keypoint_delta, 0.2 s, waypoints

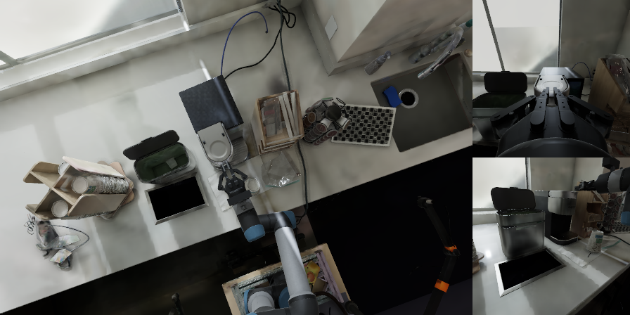R -41 1188 99, -40 14 91, 92 0 40, 12. Camera 1531, 0 99 11, 100 0 0

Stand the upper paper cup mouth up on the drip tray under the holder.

R507482488462500483538500517
